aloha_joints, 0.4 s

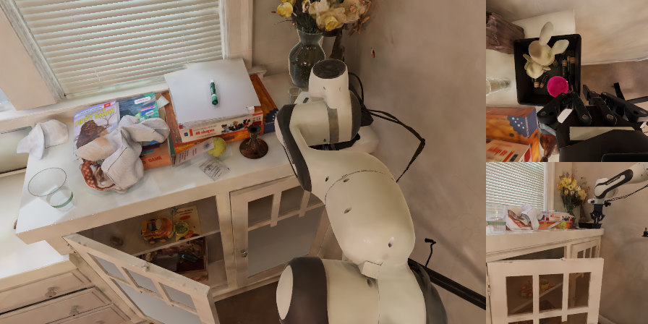R joints -51 43 17 -62 -23 119 -103, 595 -569 50, 9 -29 -95, -94 29 -18, 23. Camera 168 -11 754, 55 -34 -76, -53 -85 -1
[-0.896, 0.749, 0.288, -1.081, -0.403, 2.077, -1.800, 0.26]

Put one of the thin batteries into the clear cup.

[-0.900, 0.732, 0.286, -1.117, -0.408, 2.111, -1.781, 0.00]
